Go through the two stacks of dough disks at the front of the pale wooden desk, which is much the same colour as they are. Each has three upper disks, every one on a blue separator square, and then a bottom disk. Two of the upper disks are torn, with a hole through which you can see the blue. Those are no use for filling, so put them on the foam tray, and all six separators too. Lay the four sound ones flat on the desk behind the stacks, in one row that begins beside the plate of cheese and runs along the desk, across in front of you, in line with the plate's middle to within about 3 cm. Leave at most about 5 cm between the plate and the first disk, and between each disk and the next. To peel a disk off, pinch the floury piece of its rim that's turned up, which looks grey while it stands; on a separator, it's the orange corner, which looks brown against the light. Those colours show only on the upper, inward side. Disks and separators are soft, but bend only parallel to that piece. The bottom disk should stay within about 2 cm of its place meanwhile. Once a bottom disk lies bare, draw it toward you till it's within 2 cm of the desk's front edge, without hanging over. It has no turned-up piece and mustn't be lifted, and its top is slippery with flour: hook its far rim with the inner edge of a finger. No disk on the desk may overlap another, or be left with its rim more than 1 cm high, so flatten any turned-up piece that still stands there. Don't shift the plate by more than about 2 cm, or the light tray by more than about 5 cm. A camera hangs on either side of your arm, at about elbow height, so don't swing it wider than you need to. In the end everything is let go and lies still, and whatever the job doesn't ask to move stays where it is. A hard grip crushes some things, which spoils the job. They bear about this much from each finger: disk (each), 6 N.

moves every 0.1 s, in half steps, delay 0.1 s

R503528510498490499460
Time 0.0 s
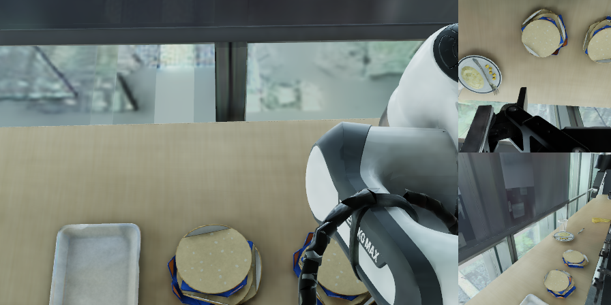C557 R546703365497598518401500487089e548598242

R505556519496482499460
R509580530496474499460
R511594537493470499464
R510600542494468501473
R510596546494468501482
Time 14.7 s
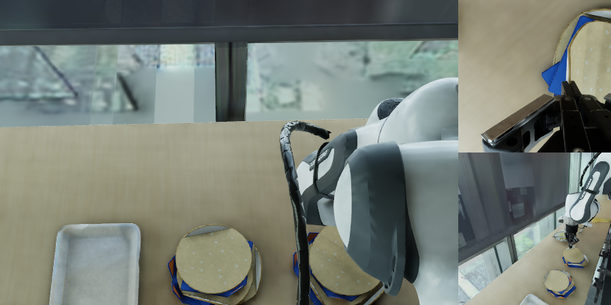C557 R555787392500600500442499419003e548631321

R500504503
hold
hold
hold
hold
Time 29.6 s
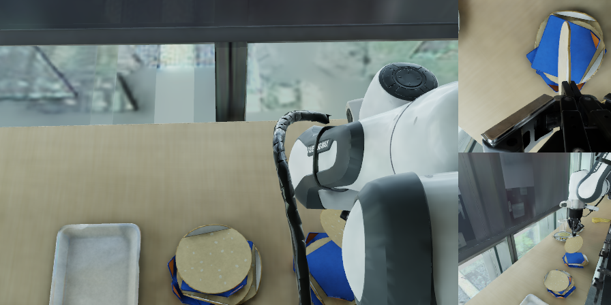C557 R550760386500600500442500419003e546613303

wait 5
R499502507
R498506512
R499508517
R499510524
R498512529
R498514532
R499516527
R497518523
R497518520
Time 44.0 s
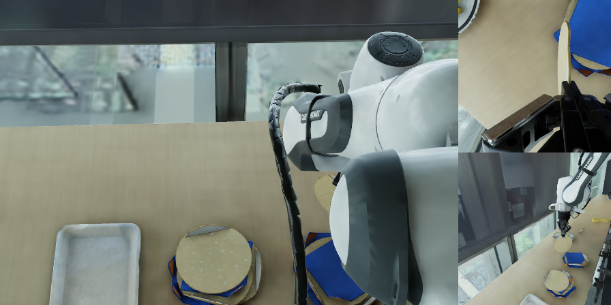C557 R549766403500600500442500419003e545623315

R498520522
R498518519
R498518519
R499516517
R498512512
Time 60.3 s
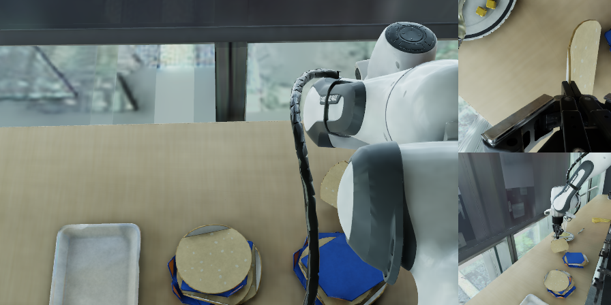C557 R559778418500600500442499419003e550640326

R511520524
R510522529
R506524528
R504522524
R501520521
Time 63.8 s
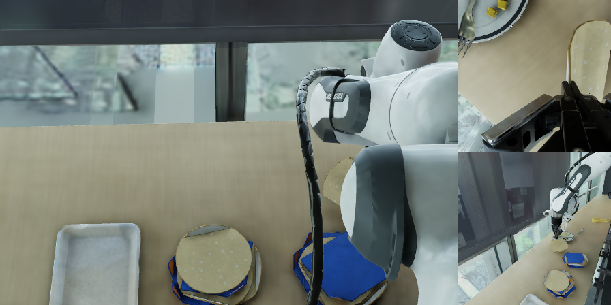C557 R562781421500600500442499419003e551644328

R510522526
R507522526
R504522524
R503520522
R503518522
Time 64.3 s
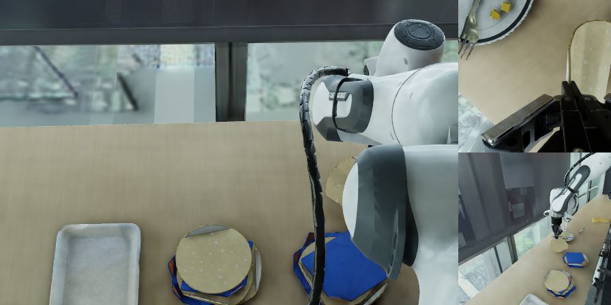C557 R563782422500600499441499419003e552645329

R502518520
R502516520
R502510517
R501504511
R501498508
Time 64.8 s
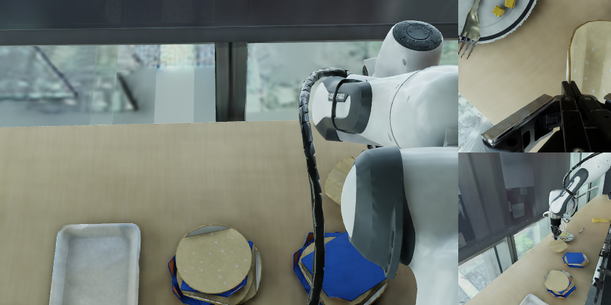C557 R563784424500600499442499419003e552648330

R500496503
R498496499
R498496496
R499498494
R499498494
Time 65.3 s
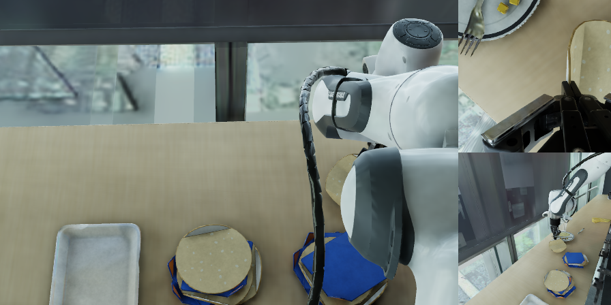C557 R563784425500600500442500419003e552649330

R499498494
R499498494
R499498494
R499498494
R499498494
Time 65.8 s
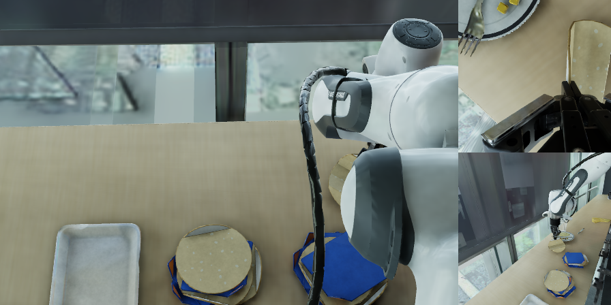C557 R563784425500600500442500419003e552649330

R499498494
R500496497
R500496497
R501496498
R501496498
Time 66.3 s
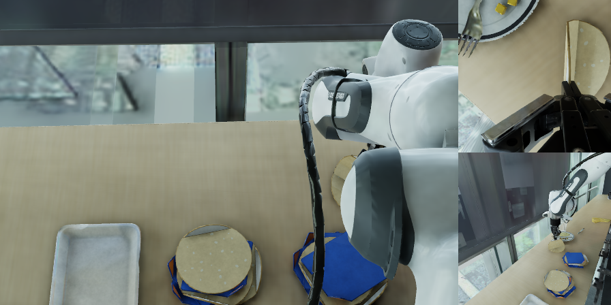C557 R563784425500600500442499419003e552649330

R500496500
R500496500
hold
R503504505
R507508511
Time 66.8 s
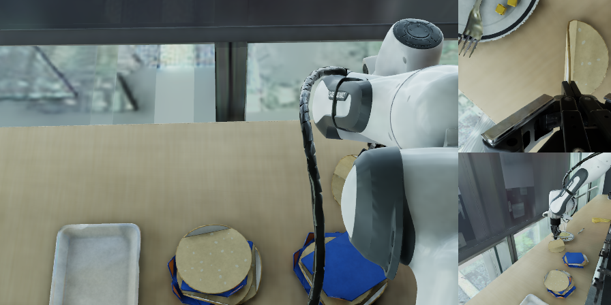C557 R563784425500600500442499419003e552648330

R510512513
R512516517
R511518522
R510522526
R507522526
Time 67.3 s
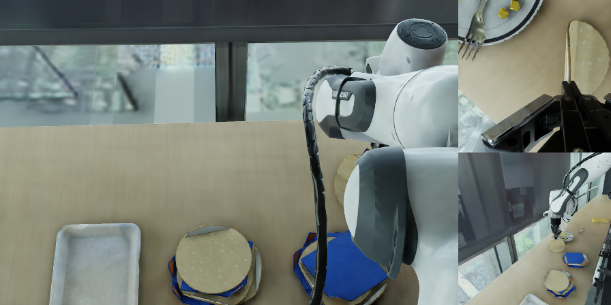C557 R565784425500600500442500419003e553648330

R506522525
R504522521
R502520520
R503518518
R502518517
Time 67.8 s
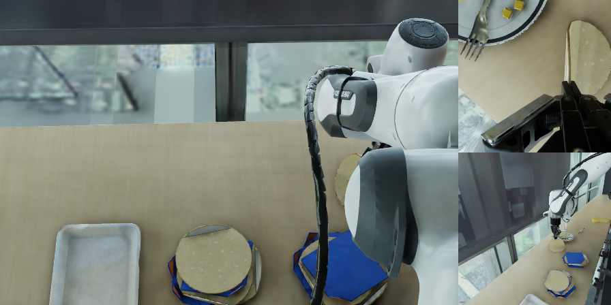C557 R565784426500600500442500419003e553650331

R503514518
R502510517
R502502514
R501496508
R500494503
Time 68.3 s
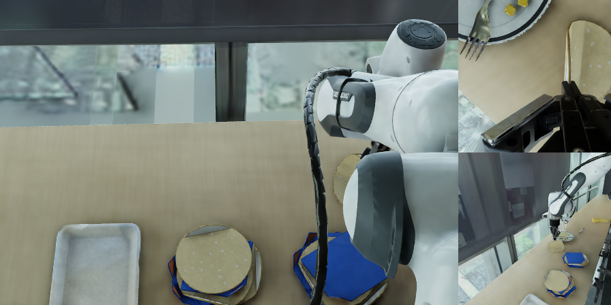C557 R565787428500600500442499419003e553653332

R500494500
R500496497
R501498496
R501498496
R501498496
R499498494
R498498496
R498498496
R498498496
R498498496
R498498496
R498498496
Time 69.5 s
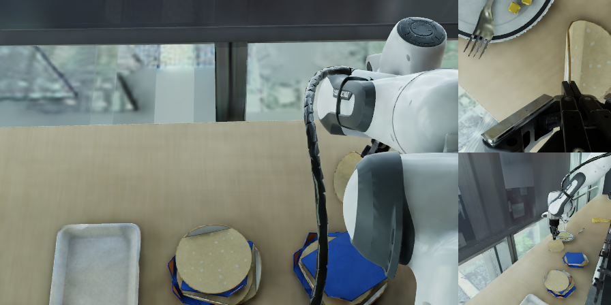C557 R565787428500600500442500419003e553653332

R500498497
R500498497
R500496497
R501496498
R501496498
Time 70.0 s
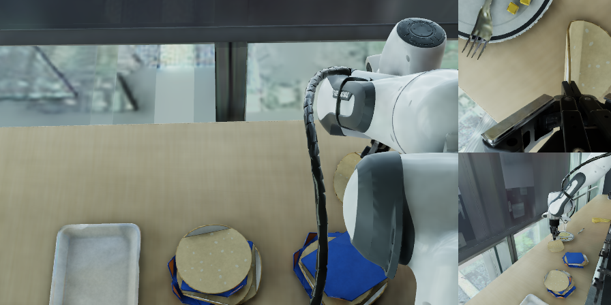C557 R565787428500600500442499419003e553653332

R505502504
R508506509
R510510513
R512514517
R514516521
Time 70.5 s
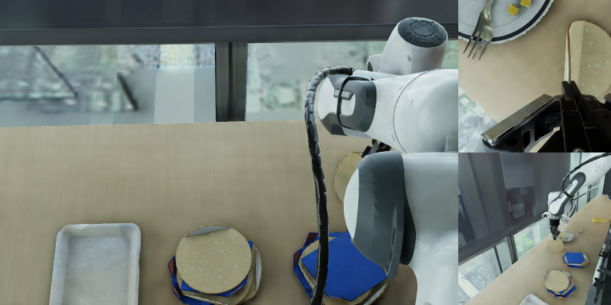C557 R566787428500600500442499419003e553653332

R513520526
R511522524
R509522525
R505522522
R504520521
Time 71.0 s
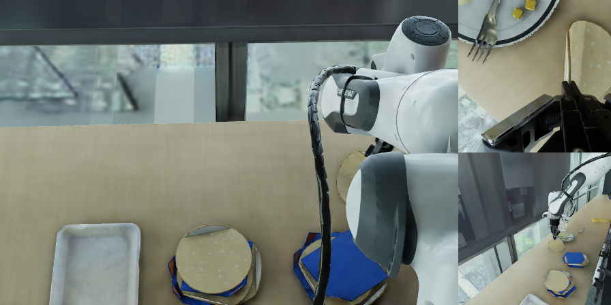C557 R567787429500600499441499419003e554654332

R505518519
R503516518
R503514518
R503508518
R502502514
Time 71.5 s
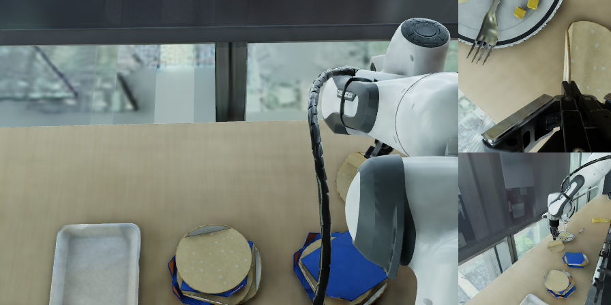C557 R568789430500600499442499419003e554657333

R500496510
R499494504
R500494500
R500496497
R498498496
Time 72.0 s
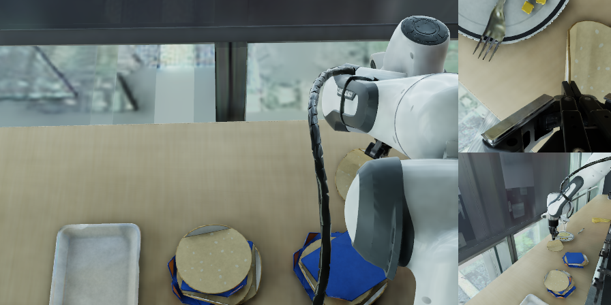C557 R568789432500600500442500419003e554658333

R498498496
R498498496
R498498496
R498498496
R498498496
R498498496
R501498496
R501498496
R501498496
R501498496
R500498497
hold
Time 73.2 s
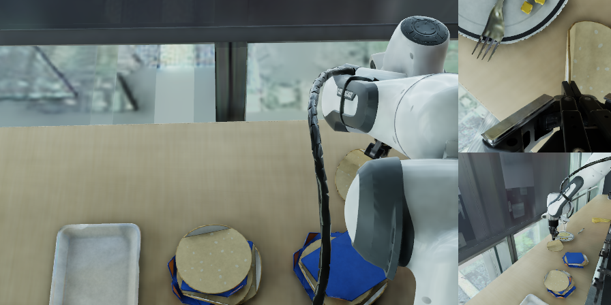C557 R568790431500600500442500419003e554658333

hold
hold
hold
hold
hold
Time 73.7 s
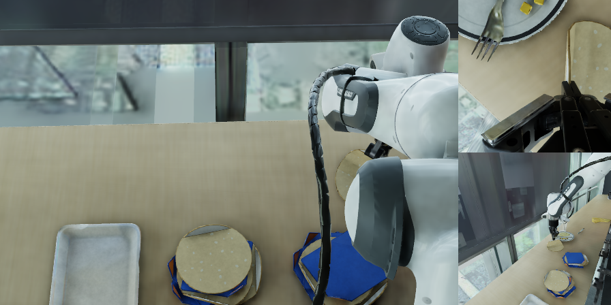C557 R568789431500600500442500419003e554658333

hold
hold
hold
R500500500500500500537
R500500500500500500537
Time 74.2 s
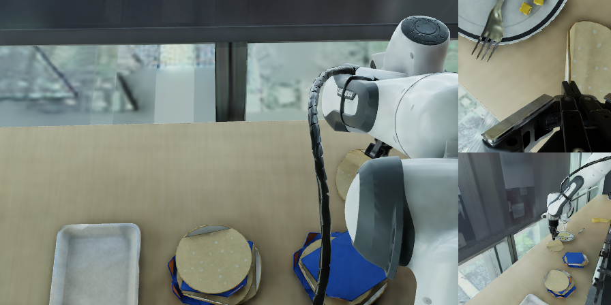C557 R568789431500600500442499419005e554658333

R500500500500500500534
R500500500500500500525
R500500500500500500516
R500500500500500500508
hold
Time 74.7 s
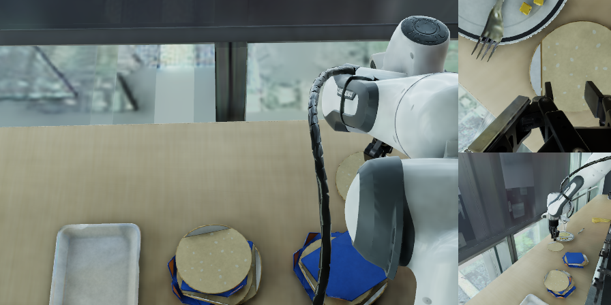C557 R568789431500600500442499419040e554658333

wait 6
R505518507
R510532510
R508534512
R510544516
R510546523
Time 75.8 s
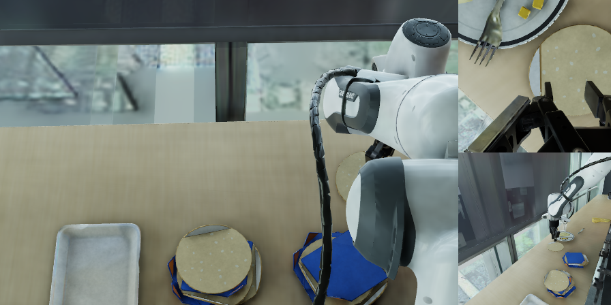C557 R568791430500600499442499419040e555659333

R509546527
R508544529
R506536528
R503534525
R503532522
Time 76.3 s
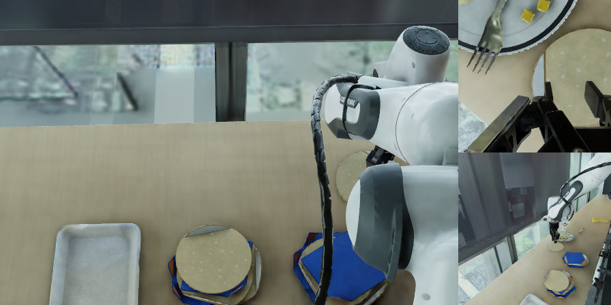C557 R570795431500600499441499419040e555663334

R502534520
R502532520
R501528518
R501526518
R501522518
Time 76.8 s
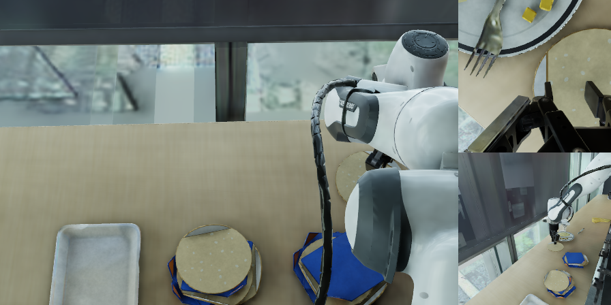C557 R570798431500600499441499419040e555666335

R501520518
R501518518
R502516517
R502516517
R502514517
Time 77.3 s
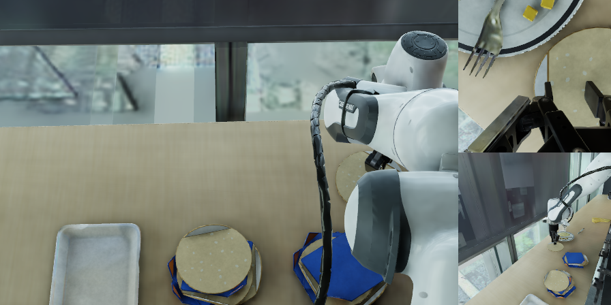C557 R570799432500600499442499419040e555667335

R502508514
R501502511
R501496508
R500494503
R500494500
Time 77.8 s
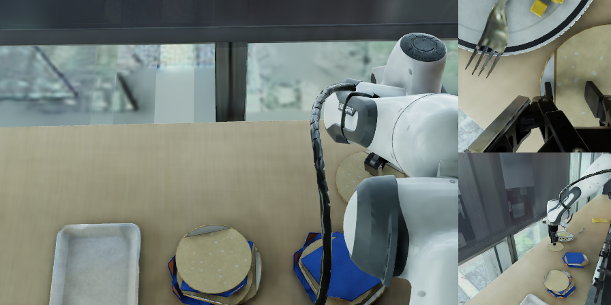C557 R570801434500600500442500419040e556671335

R500498497
R499498494
R499498494
R498498496
R498498496
R499498494
R501498496
R501498496
R501498496
R500498497
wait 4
R500458497
R500418497
R496386486500498500500
R490368471
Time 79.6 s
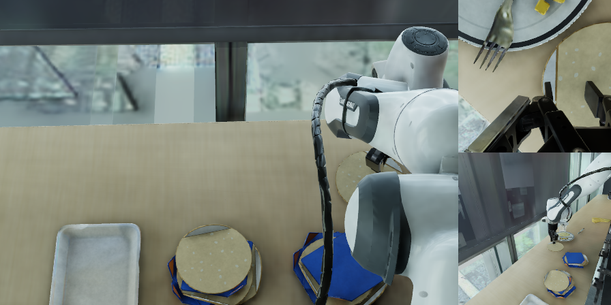C557 R570796435500600500442500418040e556667334

R479398440497492500500
R470434412497488500500
R467466397497484500500
R465486393500484500500
R467492394503482500500
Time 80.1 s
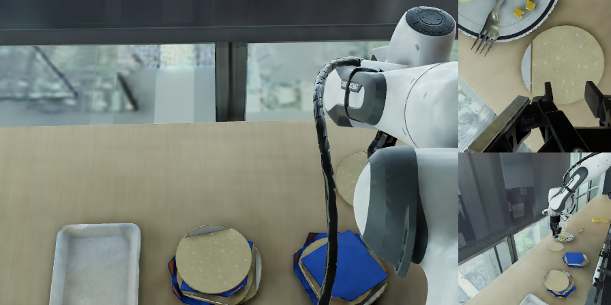C557 R566781425499600498447498415040e555648330

R469492401504484498500
R469488404504484498500
R471484405504484498500
R471482408504484498500
R471482411506484499500
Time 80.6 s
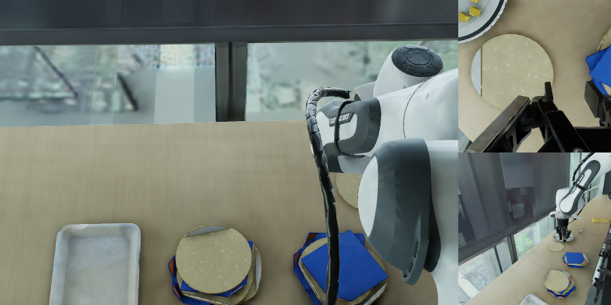C557 R559781407499600497456497410040e553636324

R471482411507482498500
R473484415507484498500
R473484415507484498500
R472484416506484499500
R474482423506484499500
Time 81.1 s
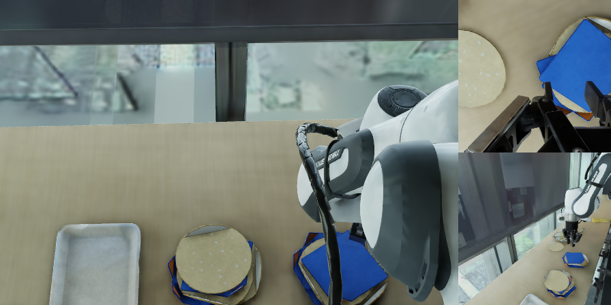C557 R553781389499600497466497406040e552626317

R484482449506490499500
R488482460507492498500
R492484471507492498500
R491488475507492498500
R492488481508494499500
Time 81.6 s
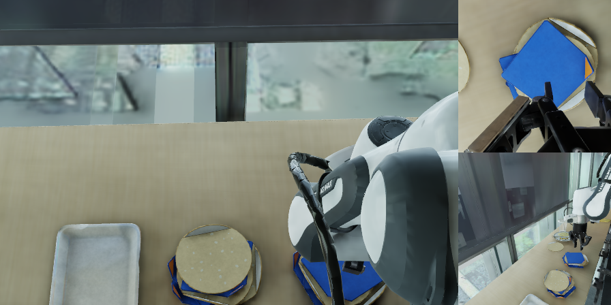C557 R549779376499600497473497404040e551621312

R493490489508496499500
R497490495507496501500
R496490499506496499500
R498488503506496499500
R498490503507498498500
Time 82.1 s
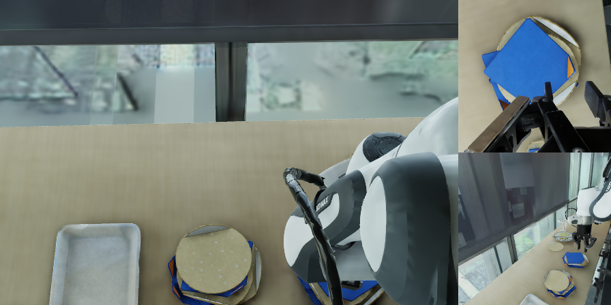C557 R547779370499600497477497403040e550619310

R499490504508498499500
R500490510508500499500
R503490515507500498500
R505490519507500498500
R505492522506500499500
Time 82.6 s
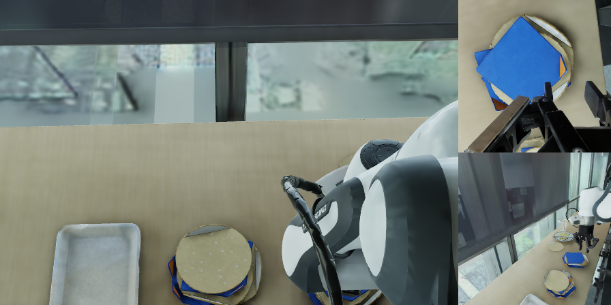C557 R546779368499600497479497402040e550618309

R505492522506502499500
R505492522506502499500
R507494521506502499500
R505496517
R504500511
R502502507
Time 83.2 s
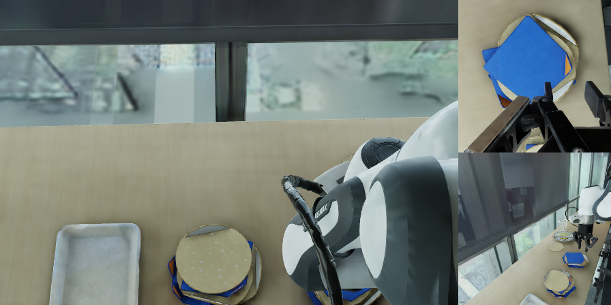C557 R546778370500600499478499402040e549617309

R501502506
R499504504
R499504502
R498504499
R498506499
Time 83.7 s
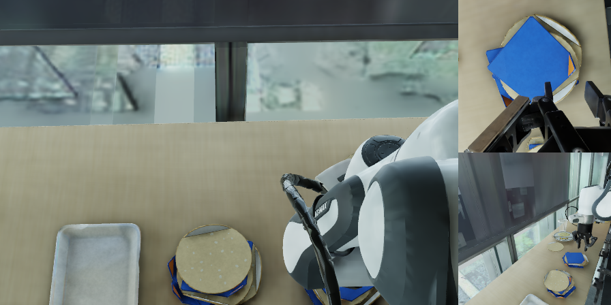C557 R546777371500600500478500402040e549617309

R500504500
R500504500
R501504498
R500504500
R500504500
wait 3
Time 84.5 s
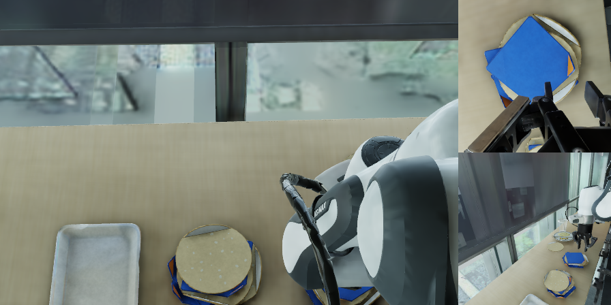C557 R546778371500600500478500403040e549618309

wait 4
R499526492
R500550484500496500500
R498550486
R498558486
R499556492
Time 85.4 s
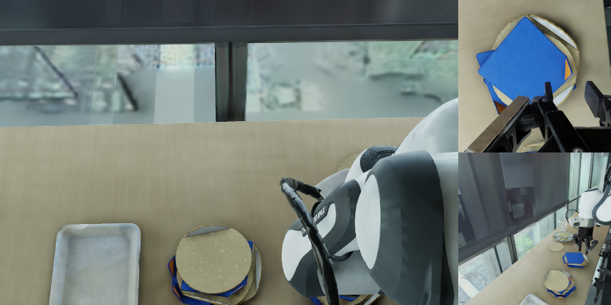C557 R546783368499600499479499402040e549621312

R499550494
R498544499
R499538502
R499532504
R499522507
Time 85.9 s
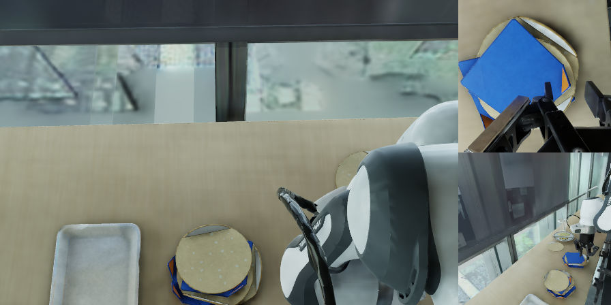C557 R546791366499600498479498402040e549626317

R499520507
R499518507
R499520504
R499520504
R499516504
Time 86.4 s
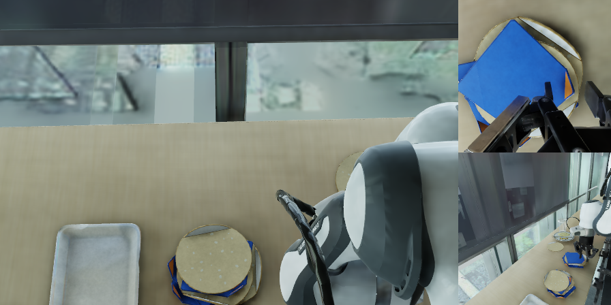C557 R546795367499600499479498402040e549630320

R499510504
R499504504
R499502504
R498500503
hold
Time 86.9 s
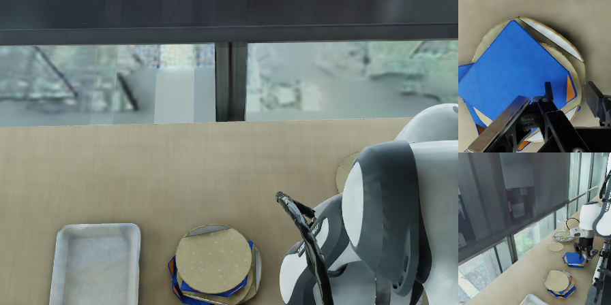C557 R546797367500600499479499402040e549631321

hold
hold
hold
hold
hold
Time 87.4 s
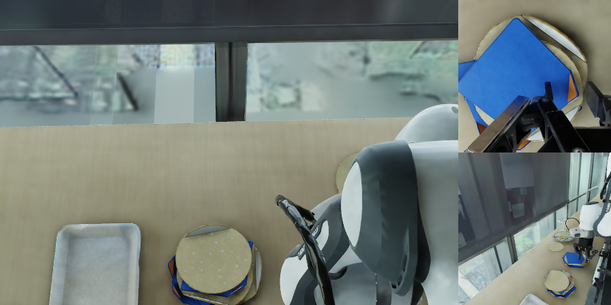C557 R546797367500600500481500402040e549631321

hold
hold
hold
hold
R501498498500498500462
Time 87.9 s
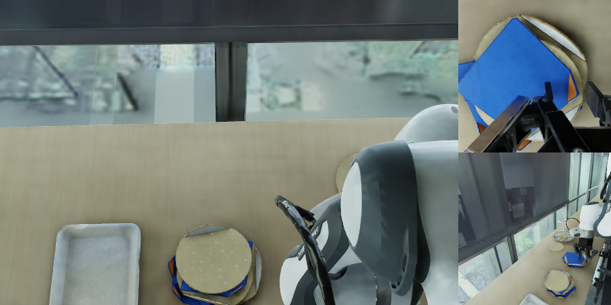C557 R546797367500600500480500402040e549631321

R501498498500498500462
R500498500500498500465
R500498500500500500474
R500498500500500500484
R500498500500500500493
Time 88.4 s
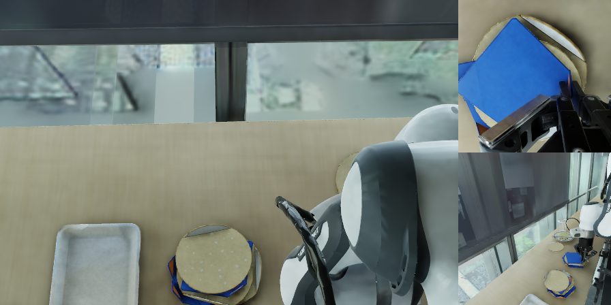C557 R546797367500600500480500402006e549631321

hold
hold
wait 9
R501474506
R503448510
R505422517
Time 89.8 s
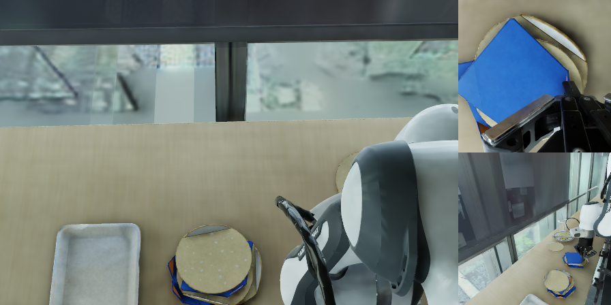C557 R546796368500600500480500402003e549630320

R506402515
R506384518
R507372521
R505366522
R507364523
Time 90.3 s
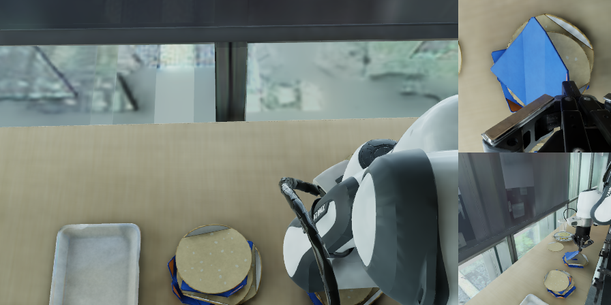C557 R547779374501600502480502402003e549620311

R508366522
R507368523
R505406517495496503497
R501444508495496503497
R499478502495496503497
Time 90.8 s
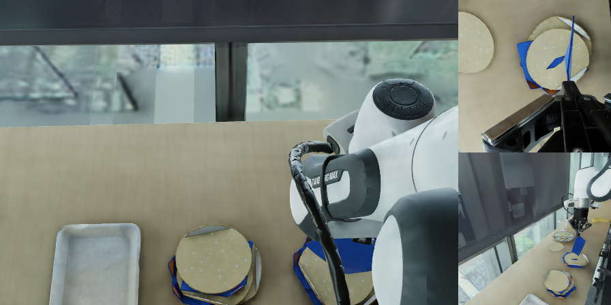C557 R549757380502600502479502402002e549609297

R497498498495496503498
R497504498495496503498
R497504498496498505498
hold
hold
